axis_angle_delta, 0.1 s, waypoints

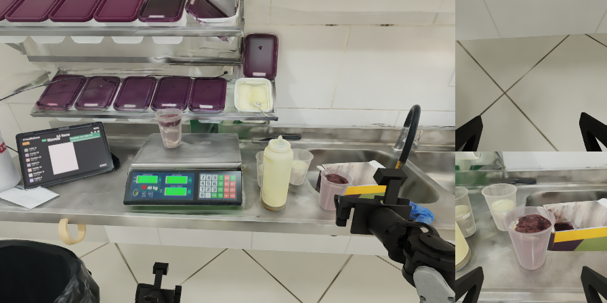R 554 -241 116, 97 -4 -25, -5 -100 -2, 89. L 586 275 -304, 77 4 -64, -3 -99 -10, 89. Base. Camera 151 59 466, 88 0 -48, 1 -100 0

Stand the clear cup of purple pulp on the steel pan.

right position: 4.1 0.4 1.9; rotation: 0.41 -0.33 -0.85 0.4
left position: 0.0 0.0 0.0
base: 0.0 0.0 0.0
